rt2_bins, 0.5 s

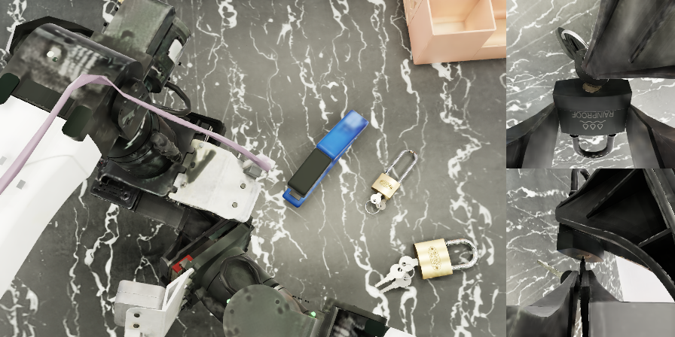R 282 68 149, 73 65 -22, 45 -21 87, 4. L 315 101 146, -12 -23 -97, -89 46 0, 55. Camera 160 10 750, 24 -3 -97, -10 -100 1

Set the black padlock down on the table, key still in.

0 129 127 127 107 76 126 255 132 131 128 131 124 128 215
